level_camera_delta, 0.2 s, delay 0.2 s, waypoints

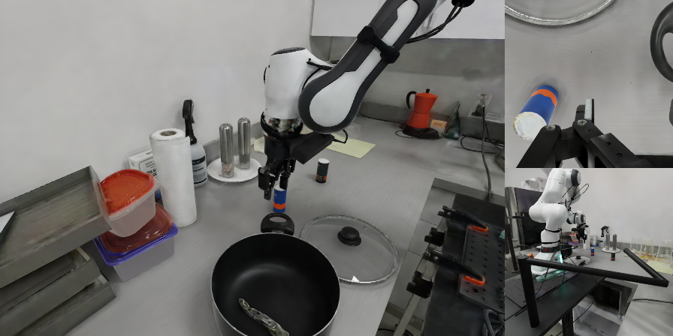R 64 378 566, -1 100 3, -63 1 -77, 66. Camera 523, 0 48 88, 100 -1 0

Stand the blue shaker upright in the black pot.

R504493533497498498501
